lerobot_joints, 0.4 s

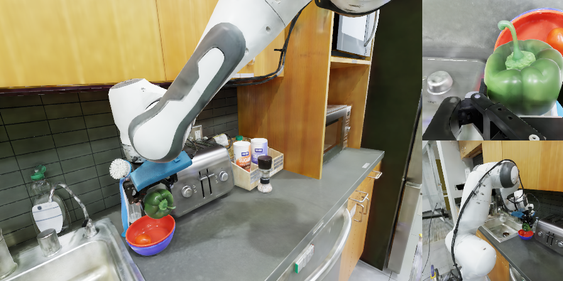R joints 16 20 8 -113 -25 139 44, 607 216 131, 21 -15 -97, 10 99 -13, 77. Camera 106 415 438, 74 -62 -26, -66 -75 -7
{"j1.pos": 15.8, "j2.pos": 20.3, "j3.pos": 7.5, "j4.pos": -113.0, "j5.pos": -24.6, "j6.pos": 138.9, "j7.pos": 44.4, "grip.pos": 90}

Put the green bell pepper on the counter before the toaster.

{"j1.pos": 15.1, "j2.pos": 18.6, "j3.pos": 8.5, "j4.pos": -113.9, "j5.pos": -23.9, "j6.pos": 137.7, "j7.pos": 43.1, "grip.pos": 50}
